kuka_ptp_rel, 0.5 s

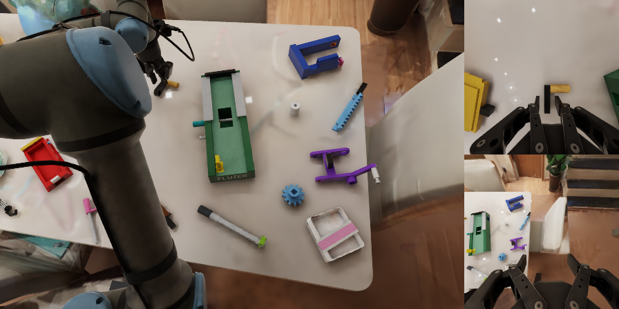R joints -73 -54 -112 -79 83 15, 370 -366 411, 46 -1 -89, 0 -100 1, 88. L joints -70 -129 -79 -66 93 31, 698 420 36, -6 1 -100, -20 -98 0, 37. Camera 84 12 758, 45 15 -88, 16 -98 -8

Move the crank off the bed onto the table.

L: PTP_REL {A1 0.05, A2 -0.74, A3 -0.82, A4 1.63, A5 -0.07, A6 0.27}
L: GRIP(34.2)
